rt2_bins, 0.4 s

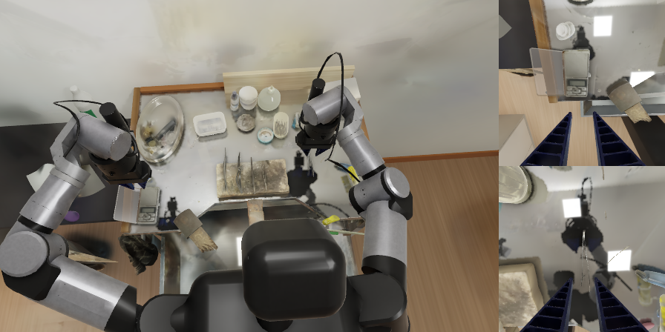R 494 -206 60, 5 0 -100, -5 -100 0, 30. L 370 341 177, 1 0 -100, -1 -100 0, 29. Camera 7 42 1067, 41 -3 -91, -7 -100 0

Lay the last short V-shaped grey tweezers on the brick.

0 128 128 127 128 128 128 181 128 129 127 129 128 129 181
